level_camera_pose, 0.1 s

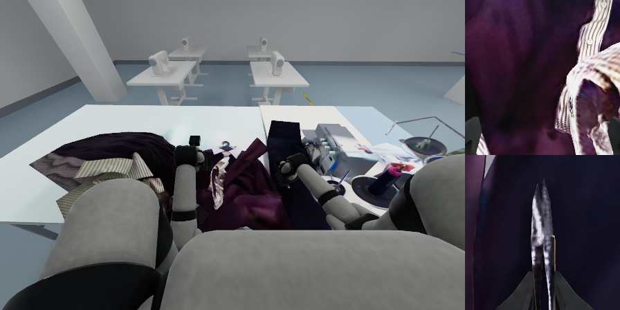R 274 643 459, 12 94 33, 93 -23 30, 14. L -153 507 453, -1 80 59, 100 0 2, 89. Base. Camera 706, 0 70 71, 100 0 0
R569661365512594533593477530014 L462627363499580559600500502089 B500500500

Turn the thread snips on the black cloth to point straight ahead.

R568661365516593533596477517000 L462627363499580560600500502090
